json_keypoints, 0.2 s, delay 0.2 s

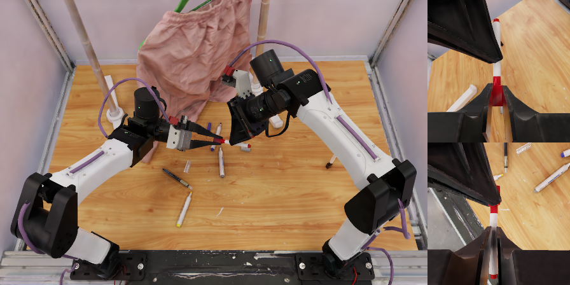R 260 -36 259, 6 69 -72, 70 -54 -46, 8. L 264 6 241, -17 -98 -10, -84 19 -50, 13. Camera -171 -9 979, 50 3 -86, 0 -100 -3
{"right": {"points": [251.9, -119.4, 344.7, 249.7, -28.7, 265.0, 269.3, -43.8, 252.1]}, "left": {"points": [284.5, 123.4, 252.4, 250.4, 8.9, 232.7, 277.9, 2.5, 249.2]}}

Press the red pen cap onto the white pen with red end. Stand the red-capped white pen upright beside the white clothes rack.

{"right": {"points": [251.9, -117.2, 344.9, 252.9, -27.2, 265.0, 267.2, -37.7, 255.8]}, "left": {"points": [282.0, 120.3, 255.3, 236.8, 8.6, 230.9, 281.1, -2.6, 258.9]}}
